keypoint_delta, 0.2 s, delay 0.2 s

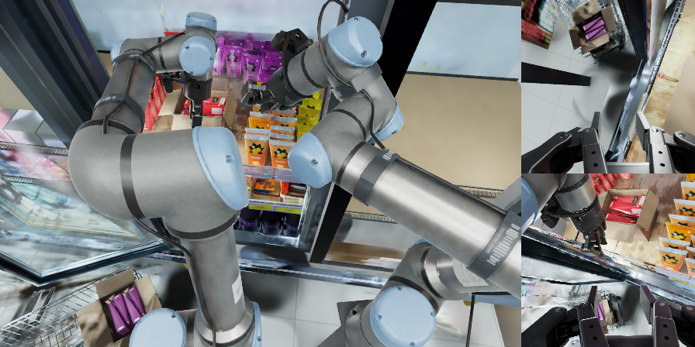R -23 522 542, -55 76 35, 83 49 26, 48. L -209 716 644, -20 93 -31, -20 27 94, 40. Camera 928, -1 83 56, 100 2 0

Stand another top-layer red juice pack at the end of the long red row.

R500500500504502501496498499 L454519634474491549439501536
